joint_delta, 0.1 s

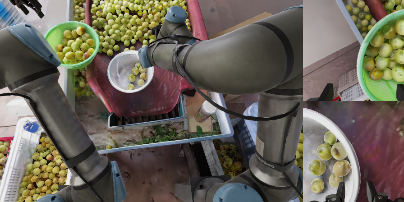R joints -68 -127 -98 -41 105 18, 631 -68 128, -1 25 -97, 7 -97 -25, 35. L joints -64 -145 -31 -100 87 52, 794 468 315, -6 -12 -99, -43 -89 13, 88. Camera 79 -21 915, 40 -2 -92, -6 -100 0

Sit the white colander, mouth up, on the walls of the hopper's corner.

R510459510522496504500 L500500500500500500499
